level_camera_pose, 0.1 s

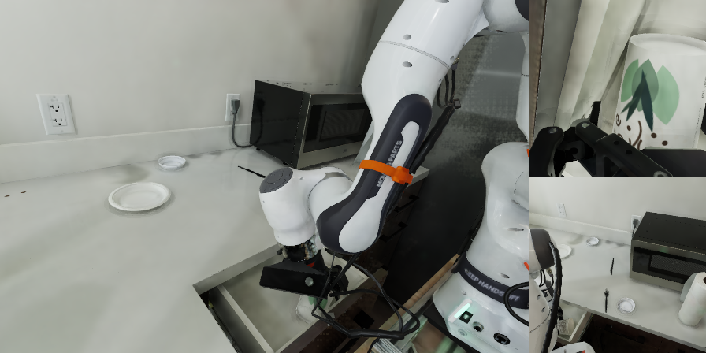R 192 507 441, 45 89 5, -81 38 45, 88. Camera 396, 5 42 90, 99 -11 0
R548627360545589505419538545088

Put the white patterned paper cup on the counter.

R547629360546588507419539545088
